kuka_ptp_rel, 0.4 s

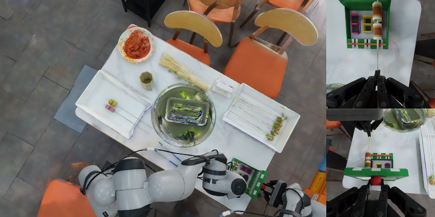R joints 2 0 -31 -134 22 117 -138, 419 -423 187, -3 42 -91, 100 9 1, 27. L joints -29 23 -26 -114 16 135 20, 360 -209 122, 2 0 -100, -100 -8 -2, 2. Camera 352 144 1475, 12 8 -99, 52 -85 0

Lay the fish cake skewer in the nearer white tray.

R: GRIP(25.7)
L: PTP_REL {A1 -0.59, A2 -0.08, A3 0.71, A4 0.00, A5 -1.07, A6 0.20, A7 0.93}
L: GRIP(0.0)
